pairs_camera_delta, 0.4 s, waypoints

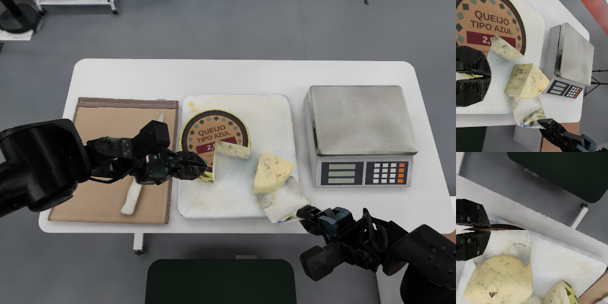R 188 165 772, -36 -1 93, -37 -91 -16, 2. L -61 36 717, 72 10 69, 22 91 -36, 0. Camera 866, 1 -37 -93

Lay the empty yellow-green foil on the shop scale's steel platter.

R: position x=+5 y=+18 z=+4 rotation rx=+12.4 ry=-6.1 rz=+3.7 grip=-2 | L: position x=+0 y=+0 z=+0 rotation rx=-0.1 ry=+0.0 rz=+0.0
